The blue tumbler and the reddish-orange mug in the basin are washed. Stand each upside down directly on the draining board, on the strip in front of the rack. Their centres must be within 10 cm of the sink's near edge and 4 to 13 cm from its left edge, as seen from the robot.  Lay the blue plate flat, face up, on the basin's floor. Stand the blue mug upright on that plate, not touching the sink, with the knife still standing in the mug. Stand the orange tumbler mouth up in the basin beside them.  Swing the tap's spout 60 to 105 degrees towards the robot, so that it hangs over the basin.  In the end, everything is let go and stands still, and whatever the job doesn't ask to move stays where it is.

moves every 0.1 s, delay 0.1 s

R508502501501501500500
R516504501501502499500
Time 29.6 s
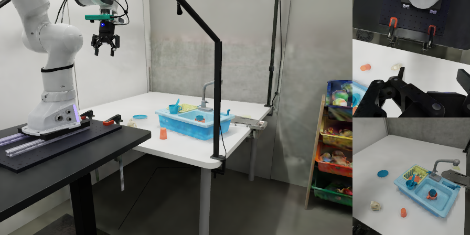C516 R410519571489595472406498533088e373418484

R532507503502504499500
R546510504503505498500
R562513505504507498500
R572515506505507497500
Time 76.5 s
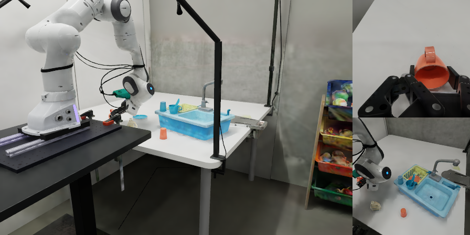C516 R402610628428555542551500586057e422464563

hold
R500498500
R500498500
R501498500
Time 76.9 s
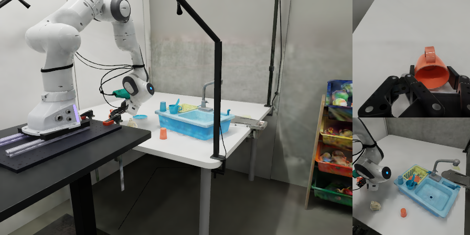C516 R402610627428555542550500586057e422464563

R500498500
hold
hold
hold
hold
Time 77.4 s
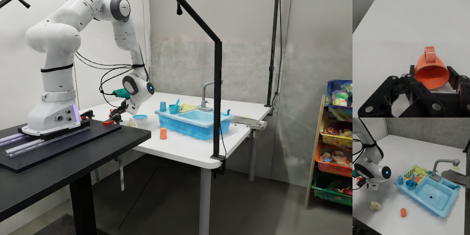C516 R402610627428555542550500586057e422463563

hold
R500505500
R501510500499500499490
R501514500
R501518500
R501517500
R502516501
R503515502
R504513503
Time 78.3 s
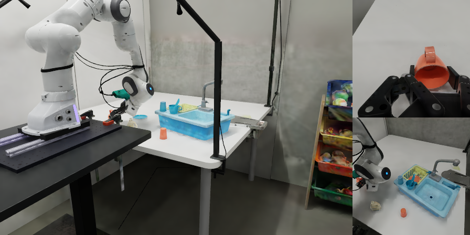C516 R401611626428555542551501586057e422464563

R504513504
R503513504
R503512504500499498514
R502510503500499498510
R501498502500499498510
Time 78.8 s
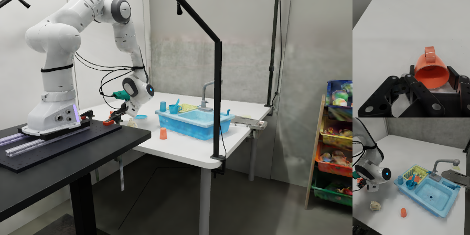C516 R402613627428556541551501586060e422465564

R500486501
R501472500500498498500
R501460498500496496500
R506460497498489488500
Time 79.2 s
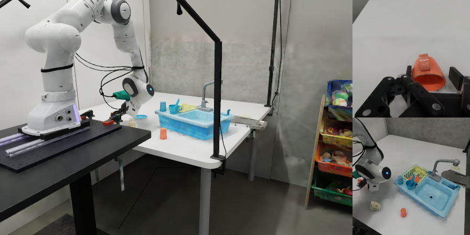C516 R402612629429557541550499587067e421465565

R509463494497482481500
R522470497498477475500
R532475501499474472500
R548483505503473472500
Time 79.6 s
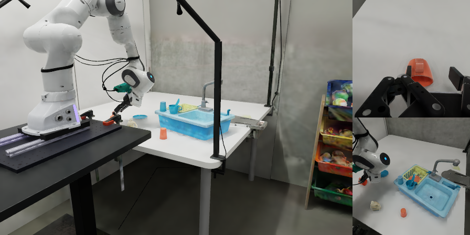C516 R408605631435570530534491594067e415458564

R560490510505473473500
R567498512508474476467
R569504513511474478467
R565511512512474481460
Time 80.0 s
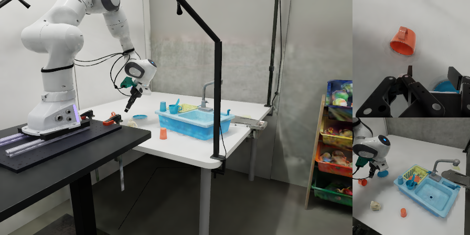C516 R424602636451585520504479598058e410455565

R560516512513474483460
R551520510514473484469
R546521509516472485479
R536522507518470486489
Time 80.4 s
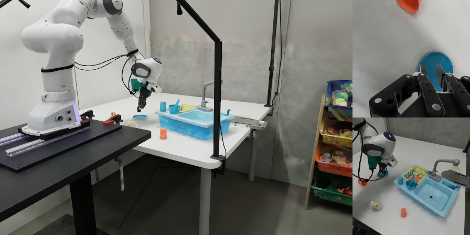C516 R441605641463590522475468591018e413460566

R528522505521469487500
R517518503520472490500
R510515502518476493500
R506508501513484496500
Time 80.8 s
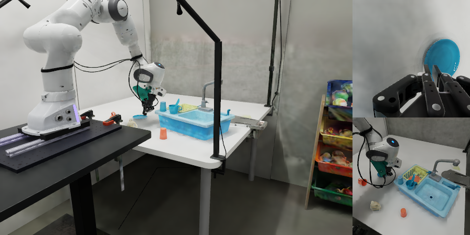C516 R449612642468590528446458573012e418465566

R504502502508491499500
R503498502505496500500
R501496503503498500500
R501496502503499500500
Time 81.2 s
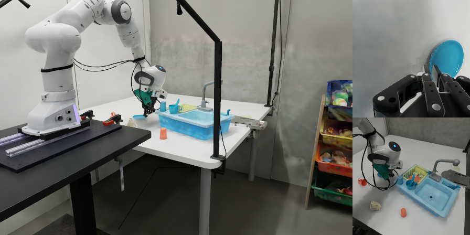C516 R450614642467589531438455564012e422467565

R501497501
R501497499
R502498498
R501498497
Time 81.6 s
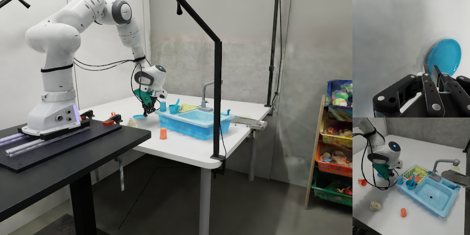C516 R450614643467589533437454563012e423467564

R499499498
R498499498
R497499498
R497499498
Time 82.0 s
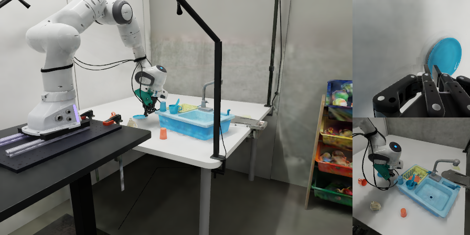C516 R450614643467588534438453562012e424467564

R499499498
R499498498
R500498499
R500498499
R500498499
R500498499
R498502501
R496507504
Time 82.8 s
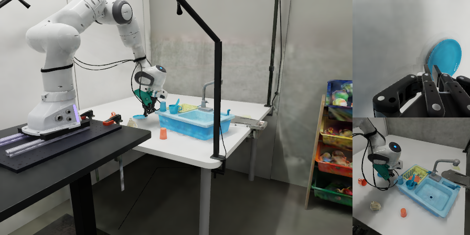C516 R450614643467588533438453563012e424467564

R494511505
R494514506
R495515506
R497515506
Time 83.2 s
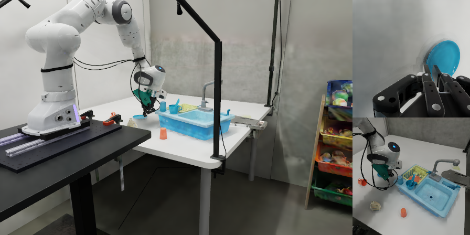C516 R448614643467588533438453562012e423467564

R499514506
R500513506
R501513507
R501513508
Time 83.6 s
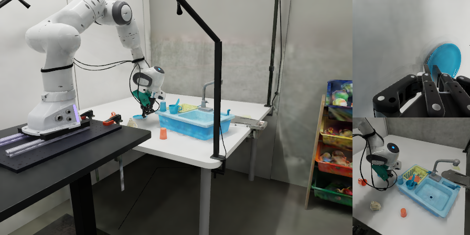C516 R447616643467588533437453563012e423468565

R501513508
R501513509
R502513509
R502514510
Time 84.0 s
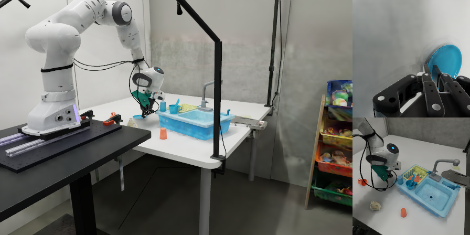C516 R446616643467589532438454563012e423468565

R502514510
R502514510
R502514510
R502514510
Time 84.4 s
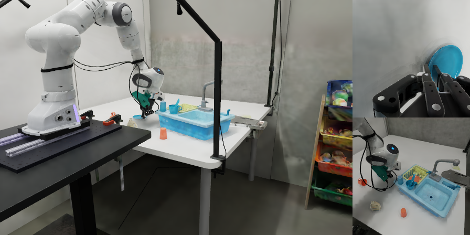C516 R446617643467589532438454563012e423469565

R501513511
R500512511
R500511511500500500488
R500510511500500500488
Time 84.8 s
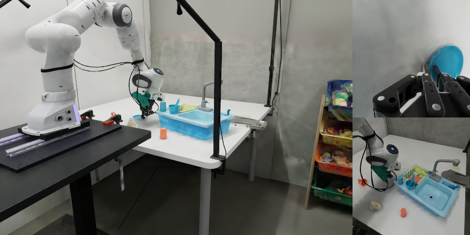C516 R446618644467589532437454563011e423470566

R501510511500500500491
R501510510
R502502509
R503494508
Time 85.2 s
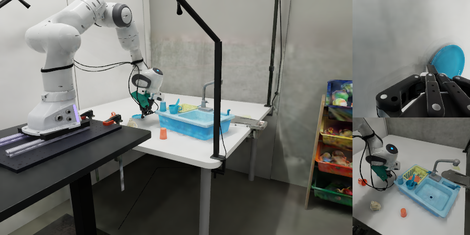C516 R445618645467588533437453562002e422470566

R508479503
R512464498
R522450486
R528441474
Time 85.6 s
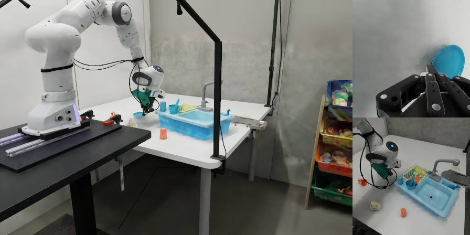C516 R448613646468588534437453562002e422467565

R535439462497503502498
R539441455496506502498
R541446451496508502498
R542450449495509502498
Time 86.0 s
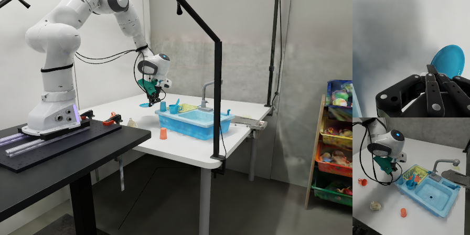C516 R460596639471589536439454564002e421454558

R542454449495509502498
R543456450495509502498
R545459450495508501498
R546462450495508501498
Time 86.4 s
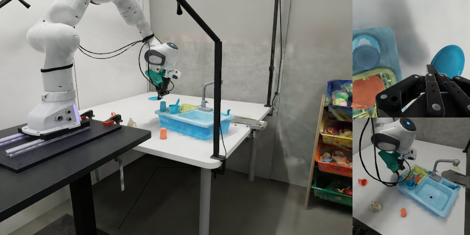C516 R475582625476590537445456571002e421445548

R548465450496508502498
R549468450496509502498
R551472449495509502498
R553474449495509502498
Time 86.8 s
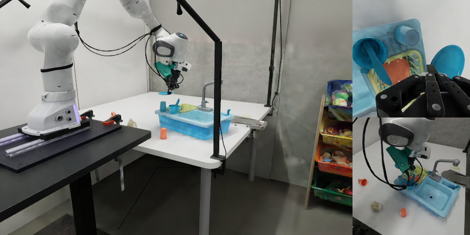C516 R491571610480591537452458577002e422439541

R555479451495509501498
R558483452495509501498
R560494452495511501498
R562503452494512502498
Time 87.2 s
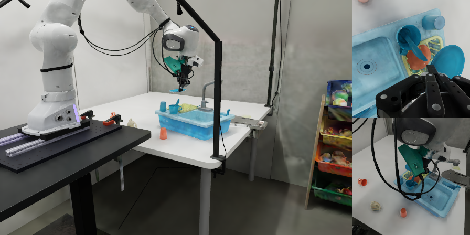C516 R507564595485592537460460582002e425438536

R558522456494512502498
R555538461493513502498
R544556472493512502498
R536567482493513502498
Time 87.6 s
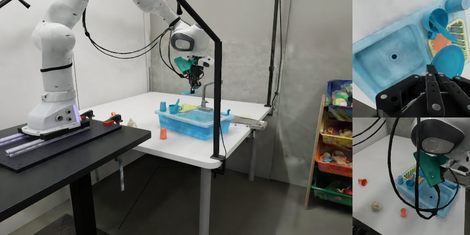C516 R522567580490593536471463588002e431441534

R528569493494512501498
R522567499495511500498e530546514
R518558504496509500498e526541510
R516549506498508500498
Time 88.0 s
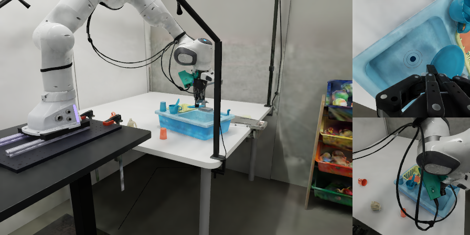C516 R527585575493595531481468593002e438451537

R515538505499506500498
R514531505500505500498
R513522505500504500498
R512515505500503500498
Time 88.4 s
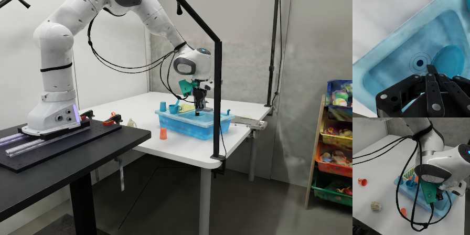C516 R528595575495595530485470594002e441457539

R511510505
R511508505
R510508505
R509508504
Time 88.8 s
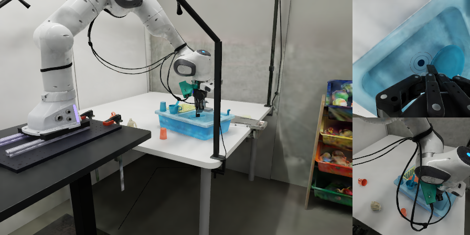C516 R528596575496595530486470594002e442458539

R508508503
R506507502
R503504501
hold
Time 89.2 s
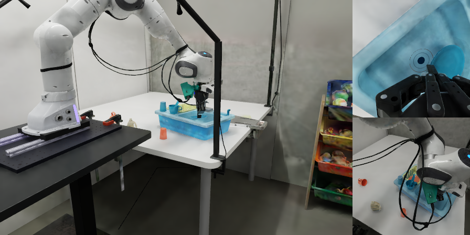C516 R531598576496595530488469594001e443461539

hold
R498498499
R498498498
R497498498
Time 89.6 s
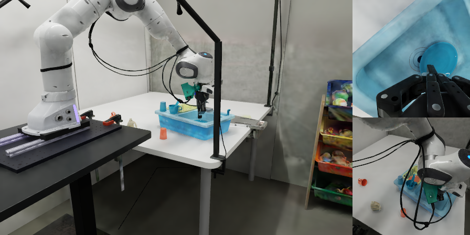C516 R531598576496595531488469594000e444461539

R497498498
R497498498
R498498499
R498498499
R498498499
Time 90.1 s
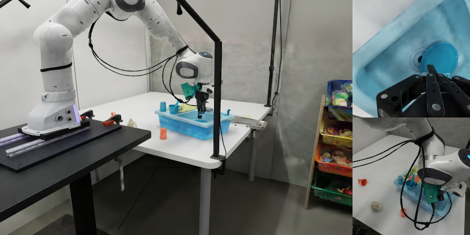C516 R531598576496595530487470594000e444461539

R499503498503501501514
R501509498505501502512
R502515498509502502509
R505520500511502502500
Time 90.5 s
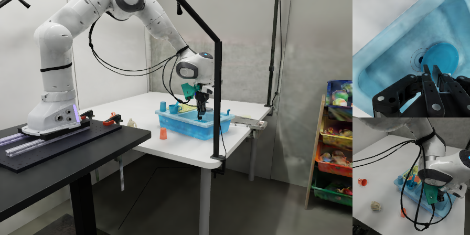C516 R531599576495595531489468594013e445462538

R506523503513502501500
R507523506514502500500
R507521510512501500500
R507519511509500499500
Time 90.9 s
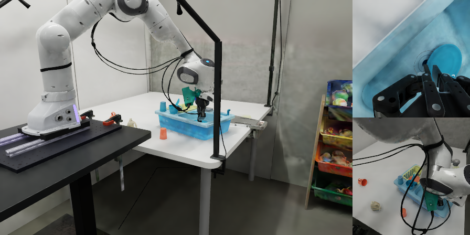C516 R531603575494591541492459591012e449464534

R507515512506500498500
R506512513504500498500
R505510512503500498500
R506509511502500498500
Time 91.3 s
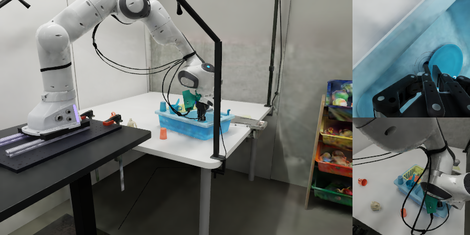C516 R531606576494589545493455589012e451467532

R506509509
R506510508
R505511507
R505511507
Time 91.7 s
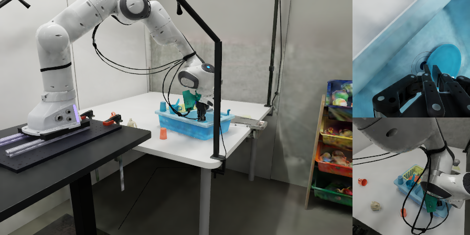C516 R531607578493589545492454589012e451468532

R505511507
R505511507
R505511506
R505511506
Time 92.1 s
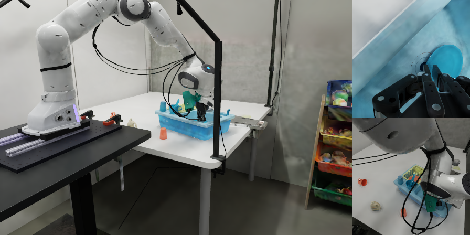C516 R531607578493589546492454588012e451469532

R505511505
R505510505
R506509505
R506508505
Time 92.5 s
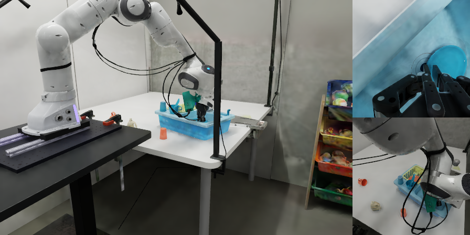C516 R531608578493589546492454588012e451469533

R506508505
R505508504
R503507502
R502505501
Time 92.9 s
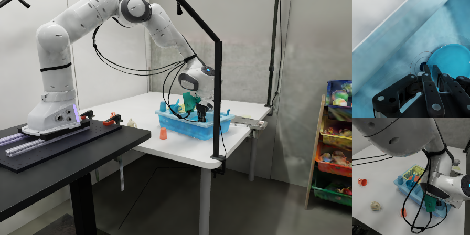C516 R532609580494588547493453588012e452470533

R501504499
R500504498
R499504497
R499504497
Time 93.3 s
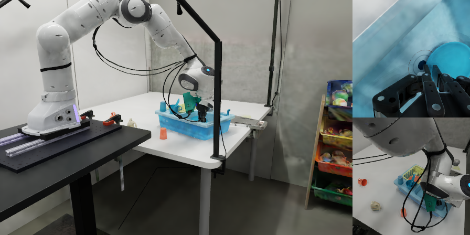C516 R532609580495588547492453588012e452471533

R499504497
R499504497
R499504497
R499504497
R499504497
R499502496
R499500496
R499498494
R499496493
R500494491
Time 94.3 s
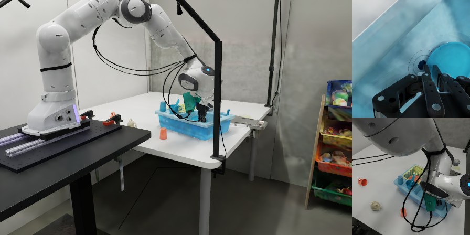C516 R532609580495588547492453588012e451471534

R500492488
R499490487
R498489487
R496489491
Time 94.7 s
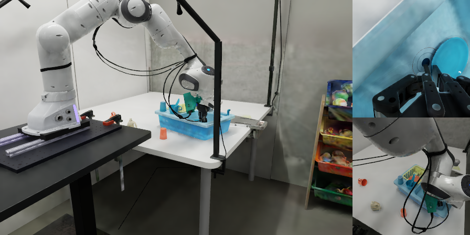C516 R533609578496589546492454588012e451471534

R495489494
R494489496
R494489496
R494489496
R494489496
R494489496
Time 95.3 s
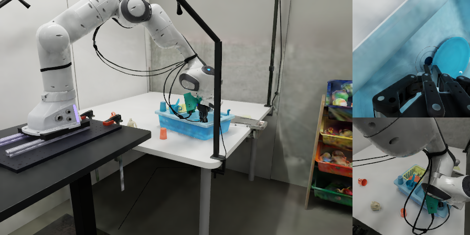C516 R534609577496589546492454589012e451471533

R494489497
R495490498
R496493500
R497496501
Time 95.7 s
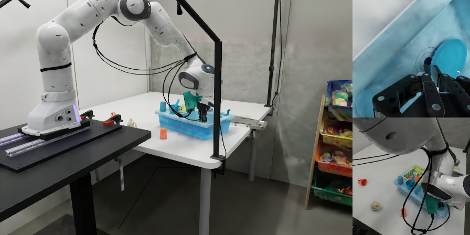C516 R533607576496589546492454588012e451468533

hold
R499502501
R500503501
R501503501
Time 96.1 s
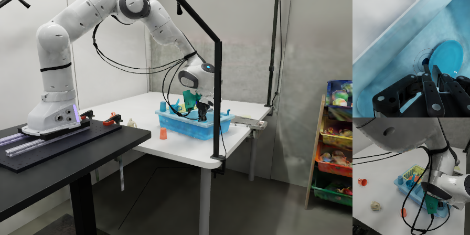C516 R532606576495588547492453588012e451467532

R502502500
R502502500
R503502500
R502502501
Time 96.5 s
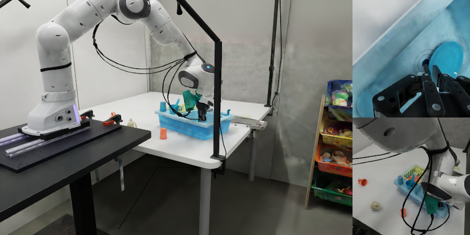C516 R532606576495588547492453588012e451467532

R502502501
R502502501
R503502501
R503502500
R503503501
R504505502
R503507503
R502508504
R501508504
R502508504
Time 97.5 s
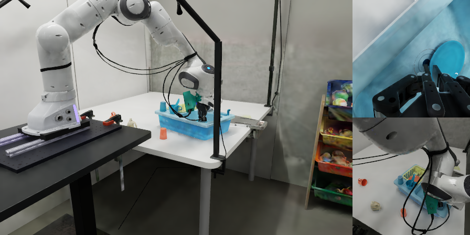C516 R532607577495588547492453588012e451469532

R502507504
R502507503
R502506503
R502506503
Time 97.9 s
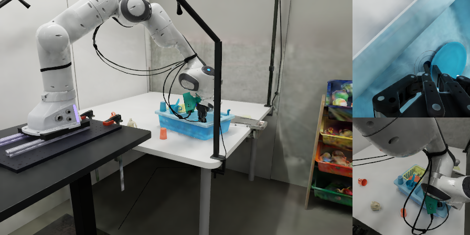C516 R532609578494588547492453588012e452470533

R502506504
R502506505
R501507505
R501507505
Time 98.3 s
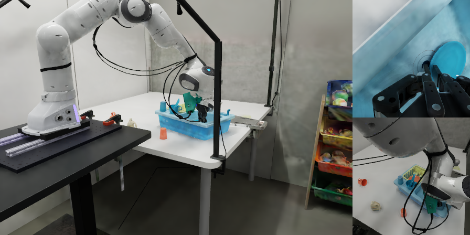C516 R532609578494588547491453588012e452471533

R501508505
R500508505
R500509504499501500488
R500510504499501500488
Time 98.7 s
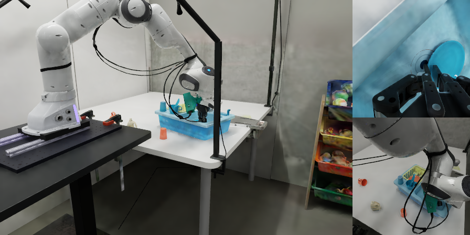C516 R532609579494588547491452587011e452471533

R500510504499502500491
R500509503499502500495
R500503503499502500495
R500497503499502500495
R499490501497501500495
R499484500496500499495
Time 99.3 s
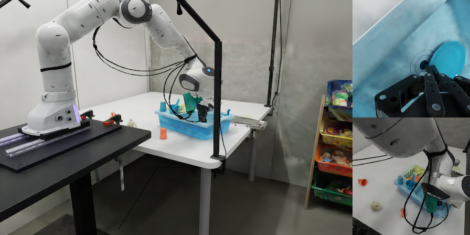C516 R532609580494588547491452587005e452471533

R497479496494499499495
R496475493493498499495
R493477489492498499495
R490481487492498500496
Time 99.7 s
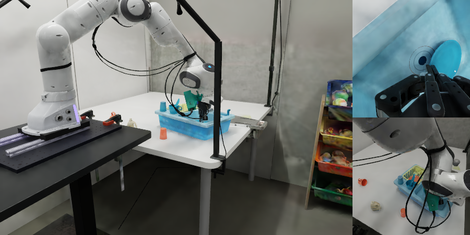C516 R534606579495590544488456589004e451469534

R488486488494499501497
R487490491496500501497
R488492493498501502497
R489492495
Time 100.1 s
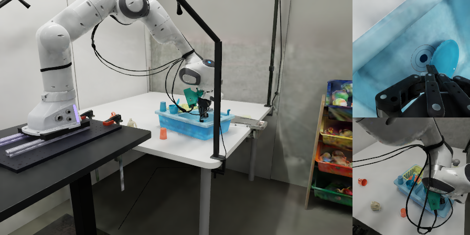C516 R534604577495592540485460590003e449467535

R490492496
R491491496
R492491497
R494493499
